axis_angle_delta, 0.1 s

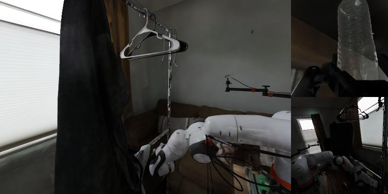R 729 -220 116, 56 -43 -71, 62 79 0, 73. Camera 216 601 854, 58 -79 -17, -81 -59 -1

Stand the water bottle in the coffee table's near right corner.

position: -0.1 -0.3 0.2; rotation: -0.96 0.26 -0.04 0.3; gripper: 8.9
